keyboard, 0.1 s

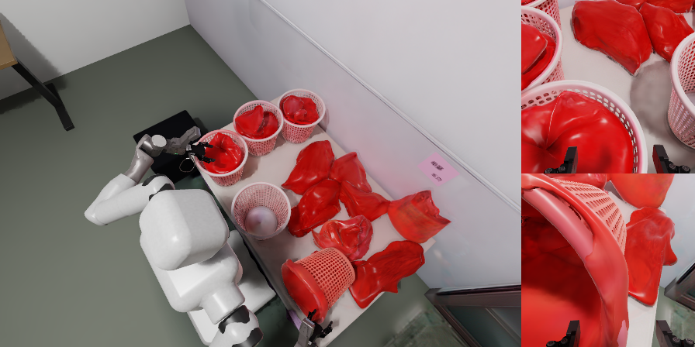R 266 1264 -59, 65 43 63, 76 -34 -55, 70. L -236 1051 643, 78 60 19, 22 3 -98, 70. Camera 1576, 0 89 45, 100 0 0

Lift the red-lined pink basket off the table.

R> d1 f1 w2
